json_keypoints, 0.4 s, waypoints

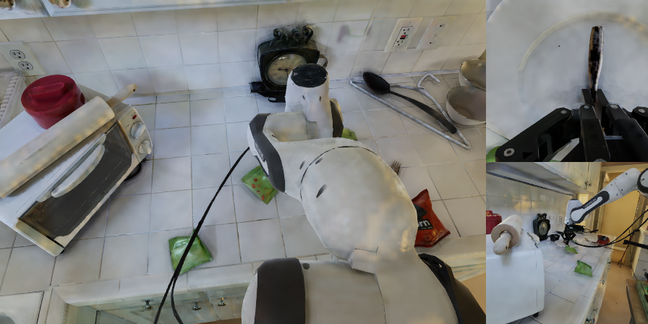R 632 -253 22, 14 -16 -98, 77 64 1, 8. Camera 171 33 763, 52 -13 -84, -24 -97 0
{"arm": {"points": [615.3, -234.1, 139.6, 621.2, -262.2, 22.3, 642.8, -244.4, 22.4]}}

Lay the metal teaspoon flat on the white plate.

{"arm": {"points": [613.6, -231.9, 139.5, 622.5, -258.3, 22.4, 638.1, -245.6, 22.4]}}
